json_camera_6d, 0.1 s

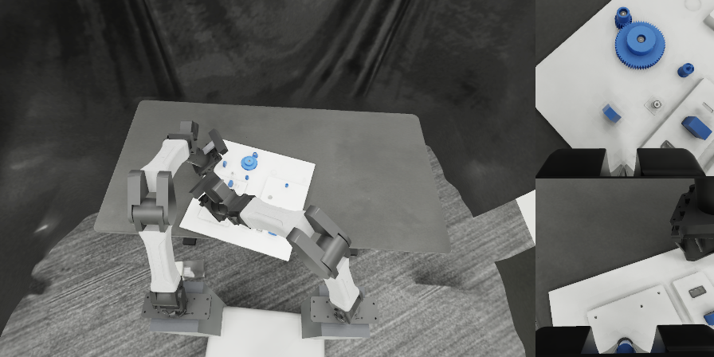R -172 109 992, -56 -1 83, 60 -69 40, 13. L -213 -20 1087, 44 23 87, 45 78 -43, 3. Camera 961, 1 -49 -87
{"right": {"position": [-0.172, 0.109, 0.992], "rotation": [-0.568, -0.720, -0.399, 0.601, -0.694, 0.397], "gripper": 0.013}, "left": {"position": [-0.213, -0.020, 1.087], "rotation": [0.774, -0.584, -0.243, 0.452, 0.780, -0.433], "gripper": 0.003}}

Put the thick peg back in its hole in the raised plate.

{"right": {"position": [-0.164, 0.091, 0.966], "rotation": [-0.565, -0.722, -0.400, 0.604, -0.692, 0.396], "gripper": 0.000}, "left": {"position": [-0.214, -0.010, 1.098], "rotation": [0.778, -0.585, -0.228, 0.453, 0.775, -0.441], "gripper": 0.004}}
